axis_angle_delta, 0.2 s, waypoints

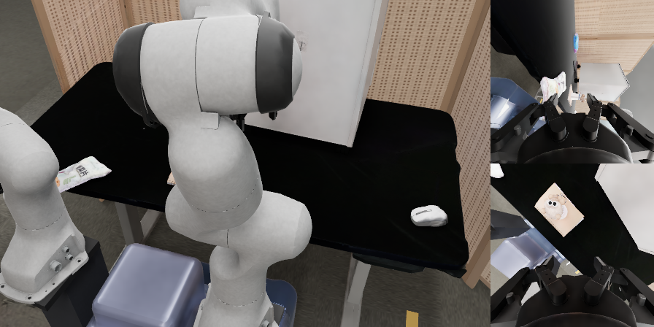R 380 -142 263, 0 0 -100, 80 -59 0, 85. L 144 477 93, 80 -57 -18, 16 -8 98, 62. Camera -483 -463 936, 69 28 -66, 38 -93 0

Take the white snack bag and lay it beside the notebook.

right position: 0.0 0.0 0.0; rotation: -0.62 0.71 -0.33 0.1; gripper: 8.5
left position: -2.7 0.7 -2.8; rotation: -0.36 -0.93 -0.11 6.9; gripper: 6.2
